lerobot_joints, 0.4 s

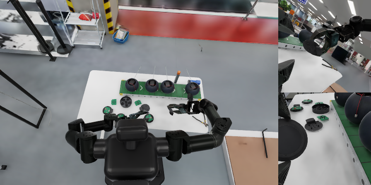R joints -43 -76 60 -80 -119 59 15, 384 -316 107, 22 71 -67, -14 -66 -74, 89. L joints -39 42 -88 -102 -21 -12 13, 322 -134 142, 28 -96 -9, -53 -8 -84, 58. Camera -147 -27 1395, 48 -2 -88, -2 -100 1
{"right_j1.pos": -42.8, "right_j2.pos": -76.5, "right_j3.pos": 60.3, "right_j4.pos": -80.5, "right_j5.pos": -118.5, "right_j6.pos": 59.0, "right_j7.pos": 15.2, "right_grip.pos": 93, "left_j1.pos": -39.4, "left_j2.pos": 41.6, "left_j3.pos": -87.8, "left_j4.pos": -102.4, "left_j5.pos": -21.1, "left_j6.pos": -11.7, "left_j7.pos": 13.2, "left_grip.pos": 60}

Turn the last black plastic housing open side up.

{"right_j1.pos": -35.8, "right_j2.pos": -69.1, "right_j3.pos": 55.9, "right_j4.pos": -77.4, "right_j5.pos": -117.9, "right_j6.pos": 67.4, "right_j7.pos": 35.2, "right_grip.pos": 82, "left_j1.pos": -40.2, "left_j2.pos": 37.4, "left_j3.pos": -88.1, "left_j4.pos": -96.4, "left_j5.pos": -37.1, "left_j6.pos": -18.6, "left_j7.pos": 22.8, "left_grip.pos": 60}
